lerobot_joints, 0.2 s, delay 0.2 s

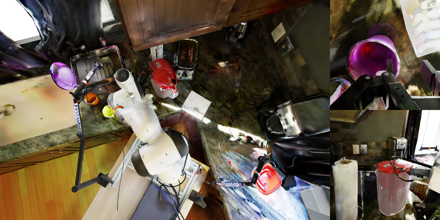R joints 36 -6 21 -141 -1 141 -57, 267 409 111, 7 5 -100, -91 -41 -8, 42. Camera 37 39 1354, 18 10 -98, 50 -86 1
{"j1.pos": 36.5, "j2.pos": -6.5, "j3.pos": 20.8, "j4.pos": -141.3, "j5.pos": -1.1, "j6.pos": 140.6, "j7.pos": -56.8, "grip.pos": 47}

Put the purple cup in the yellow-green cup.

{"j1.pos": 36.5, "j2.pos": -4.8, "j3.pos": 21.9, "j4.pos": -139.6, "j5.pos": -5.2, "j6.pos": 141.7, "j7.pos": -52.6, "grip.pos": 48}
